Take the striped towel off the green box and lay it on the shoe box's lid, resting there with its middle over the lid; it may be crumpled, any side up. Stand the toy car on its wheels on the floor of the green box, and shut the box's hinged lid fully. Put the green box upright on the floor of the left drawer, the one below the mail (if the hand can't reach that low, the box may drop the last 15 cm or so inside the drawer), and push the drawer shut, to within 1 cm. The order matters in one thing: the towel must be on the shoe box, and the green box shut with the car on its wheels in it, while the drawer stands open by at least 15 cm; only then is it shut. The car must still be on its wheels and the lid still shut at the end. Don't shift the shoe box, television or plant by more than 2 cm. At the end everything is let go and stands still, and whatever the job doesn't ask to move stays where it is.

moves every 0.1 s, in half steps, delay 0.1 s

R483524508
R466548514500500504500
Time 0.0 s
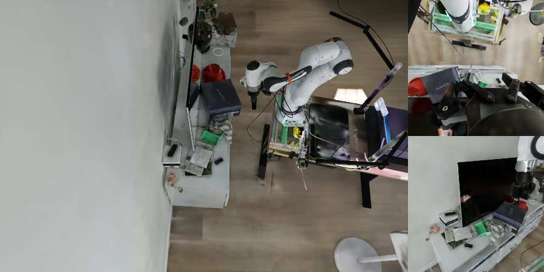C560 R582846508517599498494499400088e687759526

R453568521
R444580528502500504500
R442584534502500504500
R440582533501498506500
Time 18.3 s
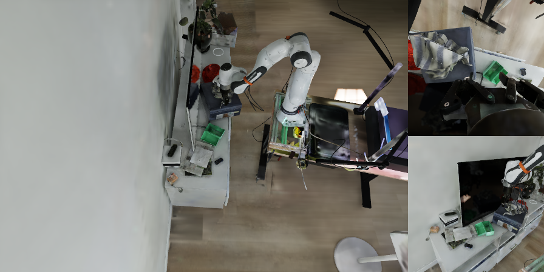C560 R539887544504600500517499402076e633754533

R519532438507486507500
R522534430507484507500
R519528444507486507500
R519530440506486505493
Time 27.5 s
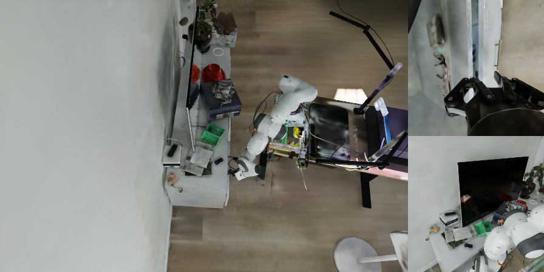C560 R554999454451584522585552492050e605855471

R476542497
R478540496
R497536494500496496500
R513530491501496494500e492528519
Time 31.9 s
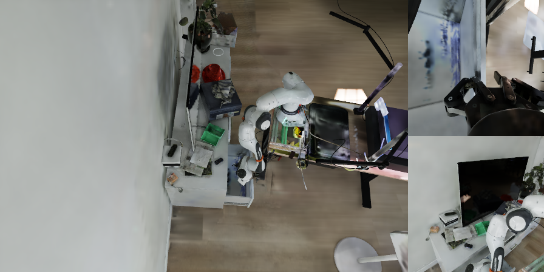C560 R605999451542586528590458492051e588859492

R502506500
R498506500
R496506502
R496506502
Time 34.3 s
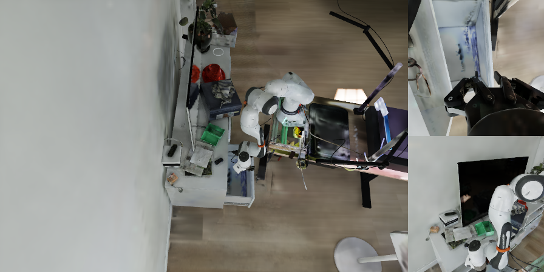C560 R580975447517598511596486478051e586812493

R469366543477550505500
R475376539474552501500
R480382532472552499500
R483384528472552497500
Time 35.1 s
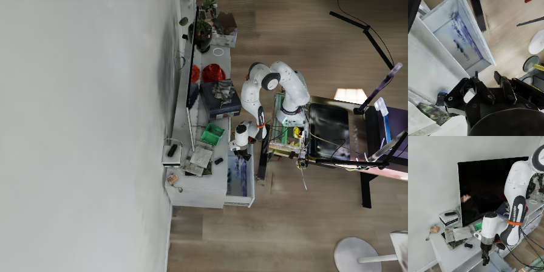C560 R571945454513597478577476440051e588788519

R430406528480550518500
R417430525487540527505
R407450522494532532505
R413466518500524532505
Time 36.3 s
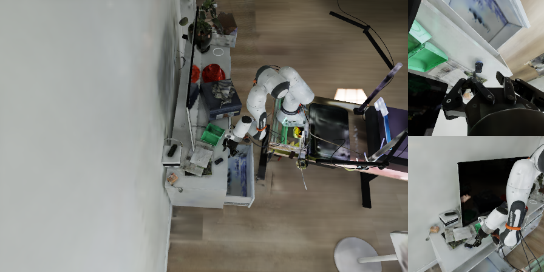C560 R539934460466590473557497418061e596784501

R464542494501498508500
R471536493499498506500
R472532495
R474528495
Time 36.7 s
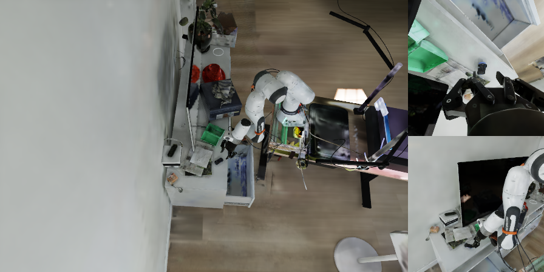C560 R536939460463589474557499418061e594790497

R476526495
R479524494
R479524494
R480518496
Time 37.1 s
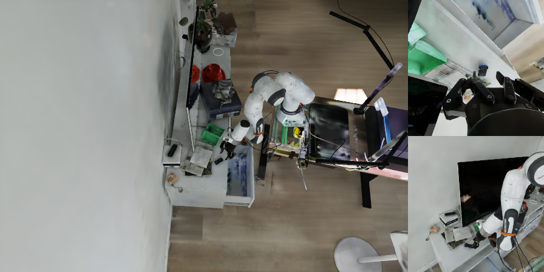C560 R535942459463589473557499418061e593793496

R482512496
R484508496
R484504496
R484504498
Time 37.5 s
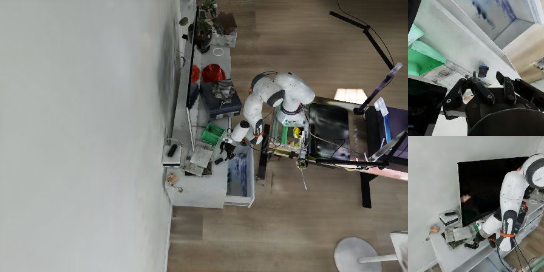C560 R535944459463589473557499418061e592795496

R488504499
R492504499
R496502500
hold
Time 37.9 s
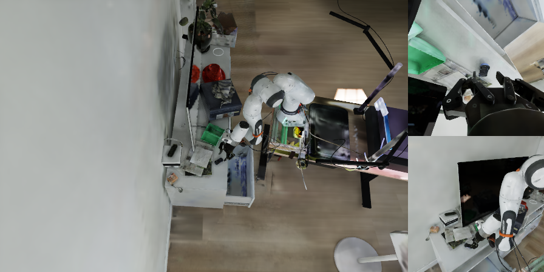C560 R533944459462589473558500418061e591796496

hold
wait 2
R498512500500504500500
R496524498500508500500
R495532493500510500500
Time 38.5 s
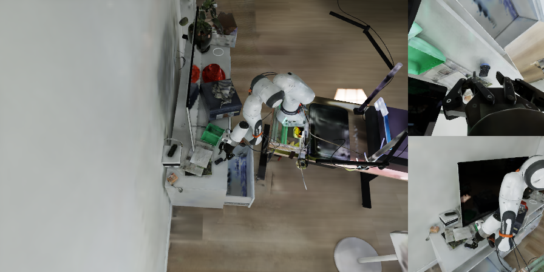C560 R533945459462588473557500418061e591797495

R497530490500508500500
R498528486500506500500
R497524488500506500500
R495522489500506500500
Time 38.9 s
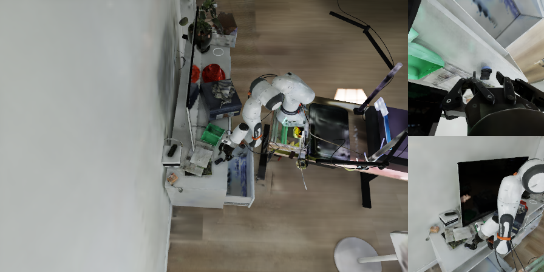C560 R532949459461589475554500416061e590800493

R495522489500508500500
R495522489498508500500
R495522489498508500500
R497516492498506500500
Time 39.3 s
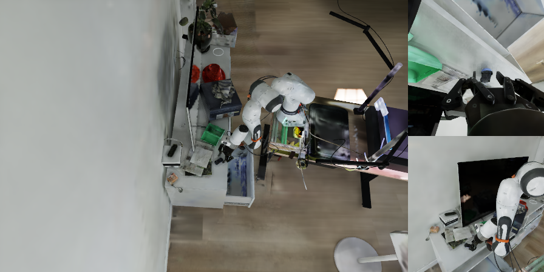C560 R531952458460589476552501415061e590803492

R499510492498506500500
R501504492
R501502492
R501500492498504500460
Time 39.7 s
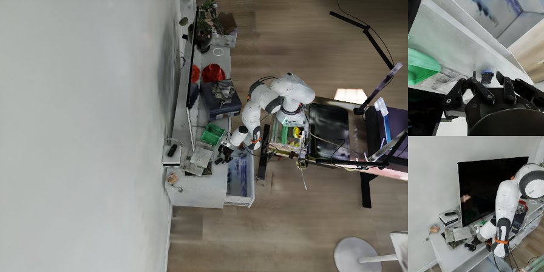C560 R531953458460589477551501414061e590805491

R503500494498504500460
R503500494498504500460
R502502496500502500460
R502502498500502500461
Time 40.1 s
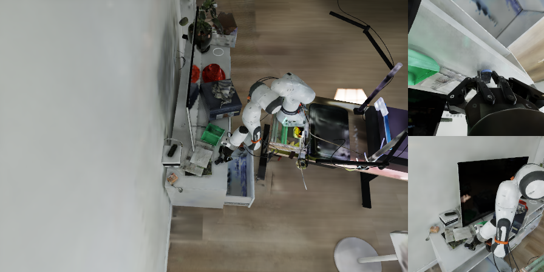C560 R531953457459588477550500414037e590805490

R500502500500502500467
R500502502500500500467
R500502502500500500467
hold
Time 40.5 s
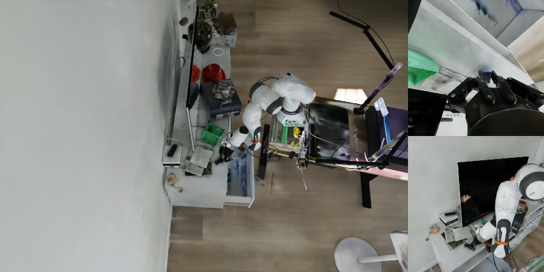C560 R531953457459588477550500413034e591804490

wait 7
R500466500502494498490
R500430500504488496490
R500416498509474491490
R506410499514460485490
R512418503518450482490
R515428508518446482490
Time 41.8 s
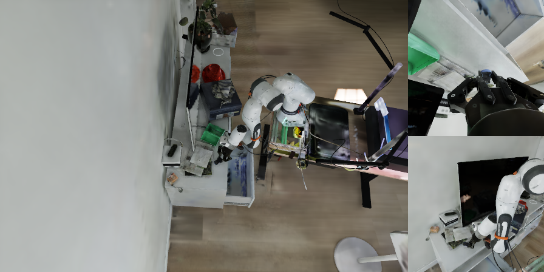C560 R529947455464590476558501419034e591799494

R519438506518444482490
R518448502518442482490
R514452500518442484490
R506456497518442486490
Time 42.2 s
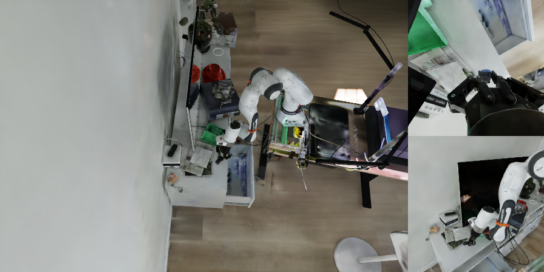C560 R531941456479595476577501436034e589791507

R504460496518442486490
R502462496520442486490
R500464496519442488490
R500466496521442490490
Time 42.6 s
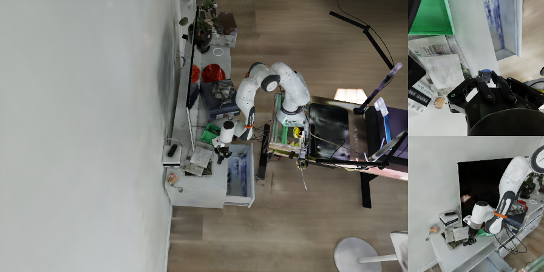C560 R531938455493598480590498457034e587789517

R500470496525442491490
R500474496527442493490
R496476496531444495490
R494480495532446500490
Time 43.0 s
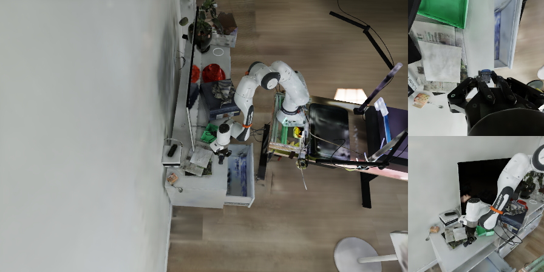C560 R532935454502600491598497481034e587789518

R494484495534448502490
R495484493536450504490
R490486497539452509490
R486486500543452513490
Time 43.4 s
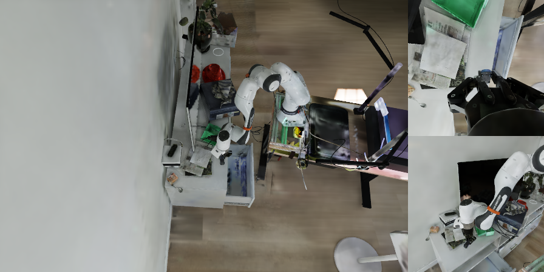C560 R532934453502600506600497504034e588789513

R486486502545454515490
R484486502544456517490
R484484502544460521490
R482484502543464525490
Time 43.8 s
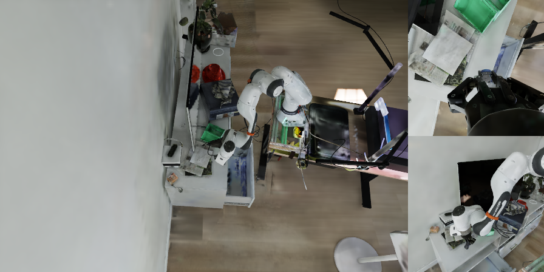C560 R532934453495597523597500523034e590790506

R482484502545468527490
R482484500545470531490
R480484498543472533490
R480484496542472535490
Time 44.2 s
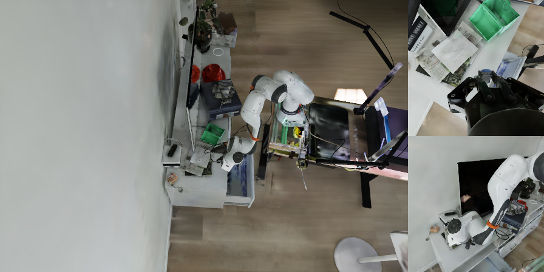C560 R532934453477588542591503542034e594792495

R480484496542474537490
R478482496542474539490
R479482494540476539490
R479482492540476541490
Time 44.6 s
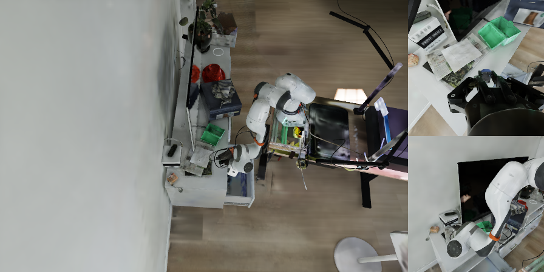C560 R532935452461576552584506554034e598796486

R479482492538476541490
R479484490538474541490
R479484488538474541490
R480484486537474543490
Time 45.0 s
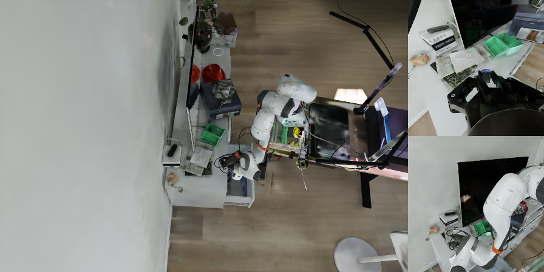C560 R532935452443557559575508565034e603802477

R480486484537474543490
R480486482537474543490
R482490480537474543490
R482492478537474543490
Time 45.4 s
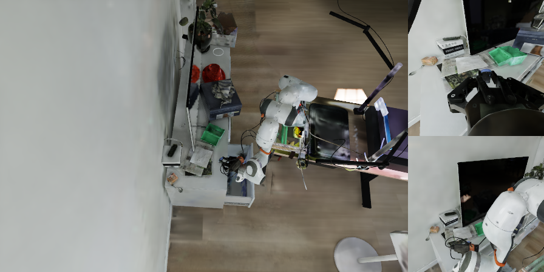C560 R531936452426531559564505577034e609813468

R482502478537474543490
R485510476535474542490
R485526476524480533490
R486536478513486524490
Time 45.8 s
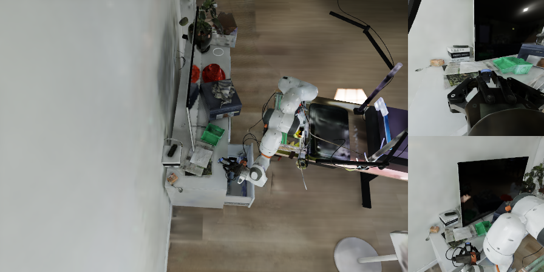C560 R530940452416508554554499584034e614826461

R486524478506492517490
R484502480503494512490
R486492480499496508490
R488492483497496506490
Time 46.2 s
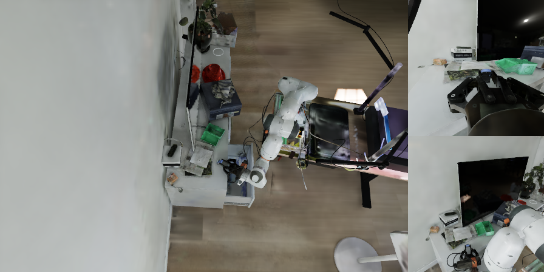C560 R530945451414499551551498586034e617837460

R492492483
R492492485
R495492489
R497492494500498502528
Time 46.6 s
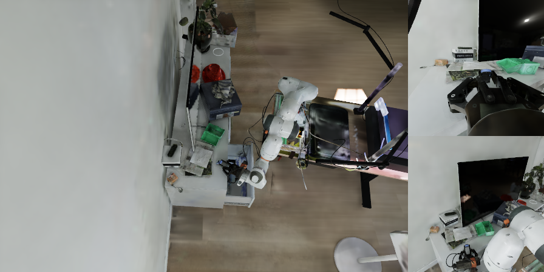C560 R529945450413499550550499587034e617838460

R498492498500500502528
R500492500500500502528
R502494500500500502521
R502494502500500502512
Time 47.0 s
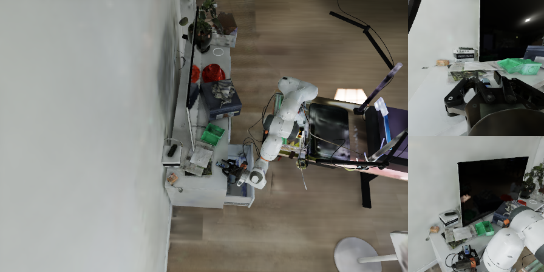C560 R529944449413498549549499587054e617838460

R502496502
R502496502
hold
hold
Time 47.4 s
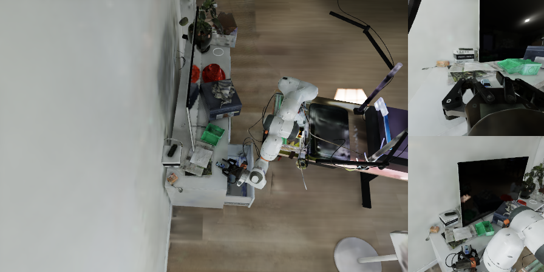C560 R528944449413498549549500587062e617838460

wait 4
R508500497494500485500
R515500494485500474500
R521500490478500461500
R523496491475502455500
R523492495473502451500
R524492499472502448500
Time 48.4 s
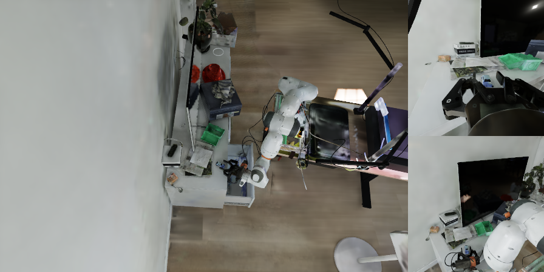C560 R531945446413510548548500588062e616830460

R526494501476502449500
R526494501477500451500
R524494501483500458500
R524494499484498460500
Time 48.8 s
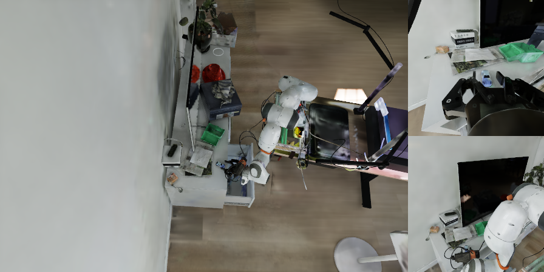C560 R534944445419536545550502587062e610815466

R525496497484498460500
R523498497486498462500
R516496498491500473500
R510496501494500481500
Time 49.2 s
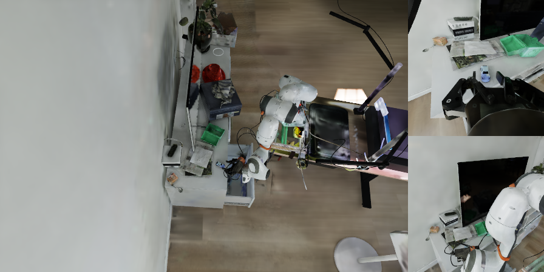C560 R536944444425551541549502587062e607807471

R510498501498500486500
R510500499499500488500
R506500499499500488500
R504500498499500490500
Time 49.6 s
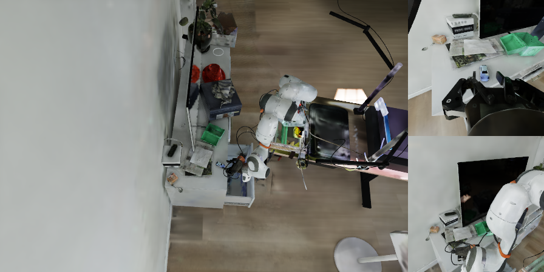C560 R537944444426554541549502587062e607805472

R502498500499500490500
R500498502499502494500
hold
hold
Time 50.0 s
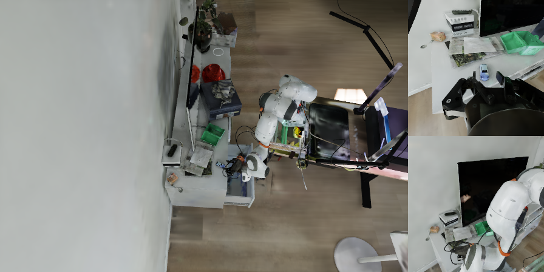C560 R537944444429557540549500587062e606803474

hold
R502502498
hold
hold
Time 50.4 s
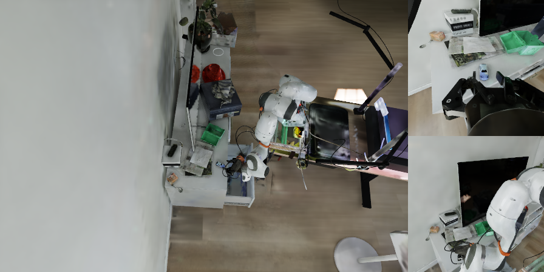C560 R537944444429558541550500587062e606803474

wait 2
R492514503502498500500
R485526508
R479536512
R474544513500496502500
R471544509
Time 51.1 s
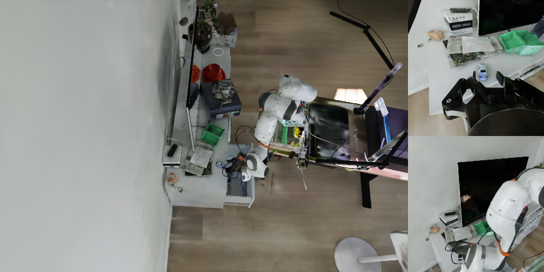C560 R537945446430558541550499587062e605804474

R472536501498494502500
R474532495498496504500
R475528493498496504500
R473530493498496504500
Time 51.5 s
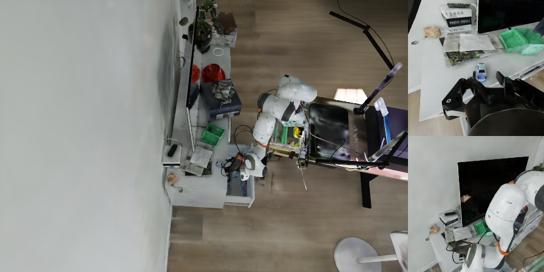C560 R536949448430558541549498587062e604806474

R472532495498494504500
R472532495498494504500
R474528495496496504500
R477524493495496506500
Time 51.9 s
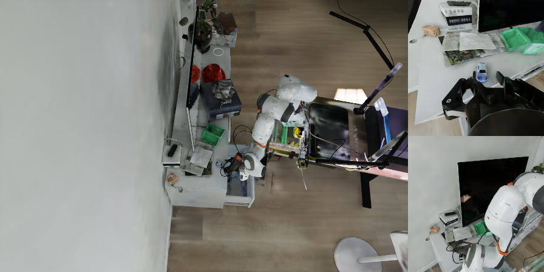C560 R535951449430558541549497587062e603808473

R479518490495496506500
R481516490495496506500
R483516490495498506500
R483514490495498506460
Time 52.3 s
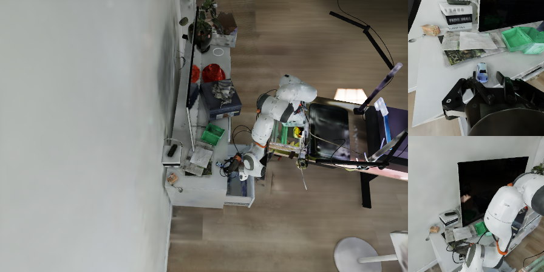C560 R534951449429558541548497588062e603809473

R487514492498498504460
R491512495498498502460
R494506497498500502460
R498502498500500502460
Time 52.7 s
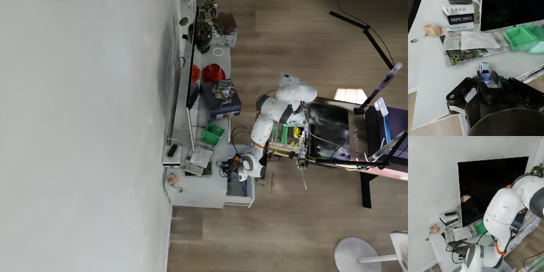C560 R532953448428557539547499588036e602811473

R500498498500500500467
R502498500500500500467
R504498500500500500467
hold
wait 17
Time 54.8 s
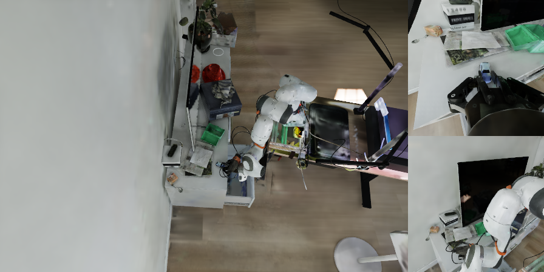C560 R532953447428557539547500588033e603810473

hold
R497452510498500498490
R496408516499500494490
R492368535493500487490
R490344555488500479490
R488342583488500468490
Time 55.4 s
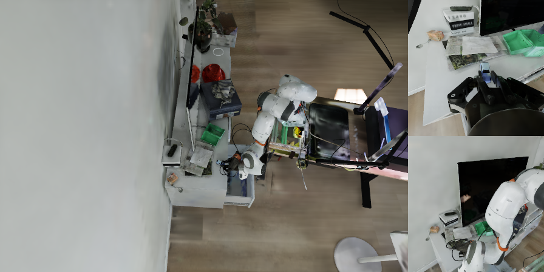C560 R532945449429559537547502588033e604802477

R493382576491500473490
R496390586491500473490
R500418587493498475490
R500434591493498473490
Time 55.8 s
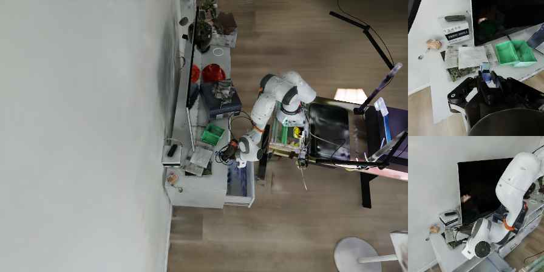C560 R529929458435569534548502588033e605785489

R493444594493498475490
R492456570494498481490
R490468571494496483490
R488478573494496483490
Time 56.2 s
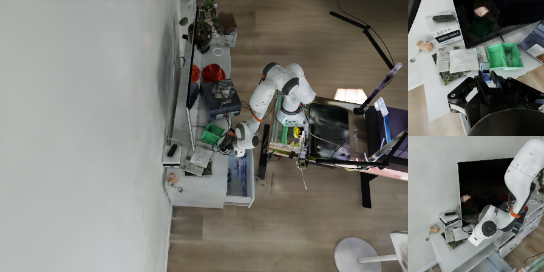C560 R529921472444577530549501587033e606775501

R484486583494494481490
R480486568496494485490
R476488572495494487490
R475490574493494487490
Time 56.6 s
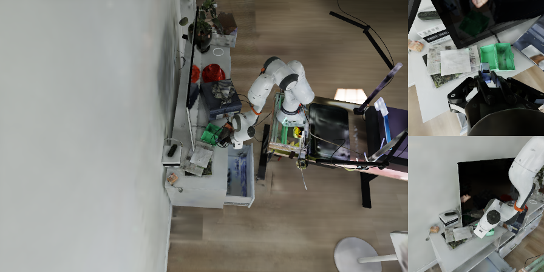C560 R530921483451582528550500587033e606772507

R474494584494492485490
R474492567495492489490
R472492571495492489490
R471492573495492489490
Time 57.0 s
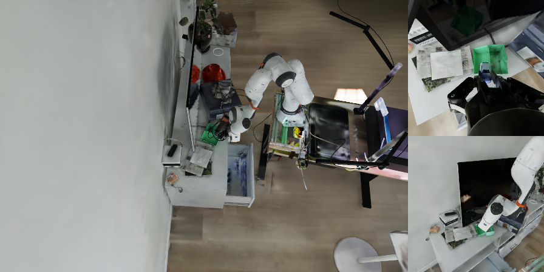C560 R528923495458587525551500586033e605771513

R471492579493492487490
R472492569495492489490
R473492563495494491490
R474494553497494492490
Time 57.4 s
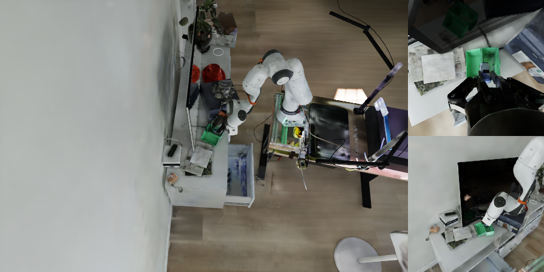C560 R527923506463590521550500587033e603771518

R477496546497494492490
R477496540497494494490
R478496536496494496490
R476498530498494496490
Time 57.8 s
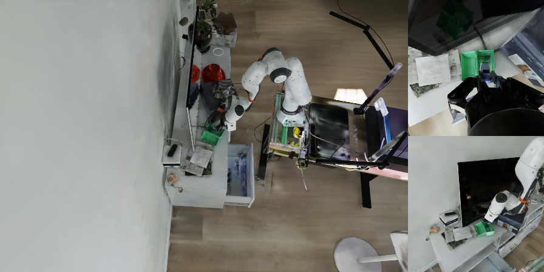C560 R526923512466592520550500587033e602771522

R477498528498494496490
R477498524498494496490
R477500524498494496490
R477500524498494496490
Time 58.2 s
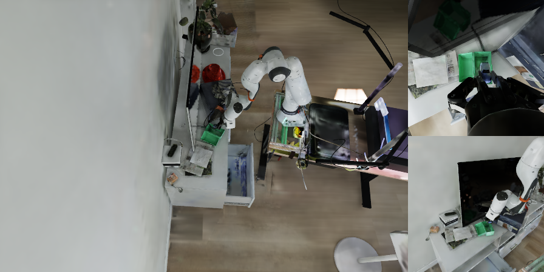C560 R526923516467593519550500587033e602771524

R478500520498494498490
R479500512498494498490
R479500508500494500490
R479500504500492500490
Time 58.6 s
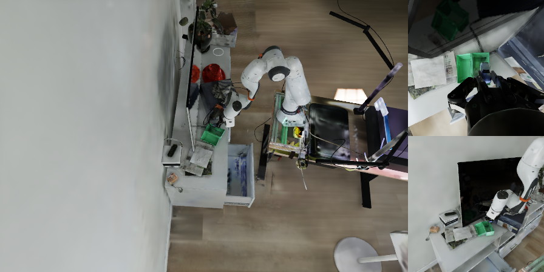C560 R525923518469593518550500587033e602771525

R479500504500492500490
R479500504500492500490
R479500504
R482502502
